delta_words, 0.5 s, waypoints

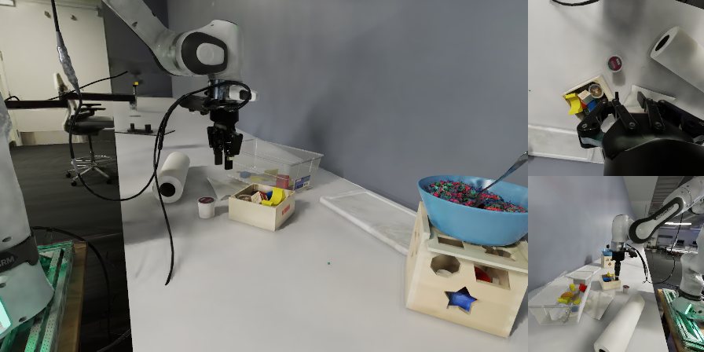R -101 235 788, -2 100 -2, -63 0 78, 46. Camera 362, 1 32 95, 100 -4 0

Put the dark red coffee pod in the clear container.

R left 33 down 26 near 67 tipaway 1 cw 3 tipright 1 close 1
